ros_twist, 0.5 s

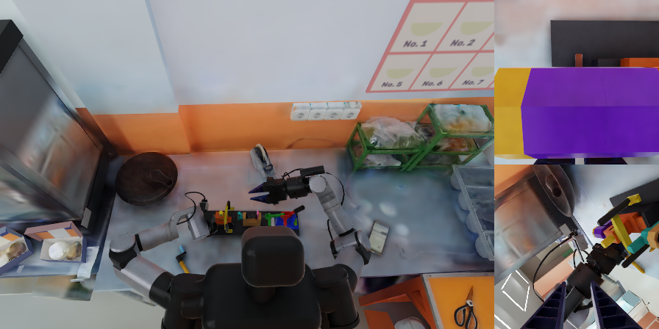R 417 -2 235, 9 93 -37, -54 -26 -80, 29. L 346 208 27, 27 -4 -96, -5 -100 2, 10. Camera -100 49 1320, 53 -3 -85, -5 -100 1

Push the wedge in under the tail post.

right_twist: {linear: {x: 0.000, y: 0.000, z: 0.000}, angular: {x: 0.00, y: 0.00, z: 0.00}}
right_gripper: {position: 0.030}
left_twist: {linear: {x: 0.001, y: 0.000, z: 0.000}, angular: {x: 0.00, y: 0.02, z: 0.00}}
left_gripper: {position: 0.025}
